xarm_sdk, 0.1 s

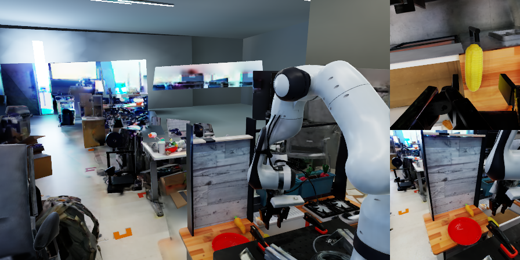R 466 -41 99, -2 1 -100, 10 99 1, 55. Camera -351 598 763, 93 -30 -22, -31 -95 0
arm.set_servo_cartesian([465.6, -41.2, 99.3, 179.4, -1.2, 174.1])
arm.set_gripper_position(529)

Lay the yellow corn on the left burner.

arm.set_servo_cartesian([473.2, -41.4, 91.4, 180.3, -0.2, 173.1])
arm.set_gripper_position(528)
